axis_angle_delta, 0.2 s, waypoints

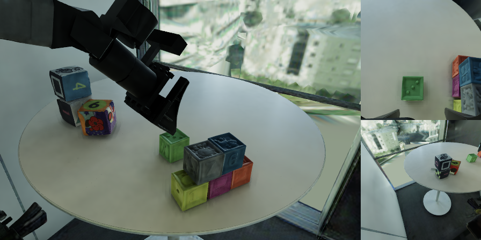R 492 -134 119, 67 -23 -70, -31 -95 1, 74. Camera 149 -409 374, 73 48 -49, 56 -83 2

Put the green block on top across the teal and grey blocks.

position: 0.9 1.7 -2.5; rotation: 0.13 -0.67 -0.73 2.4
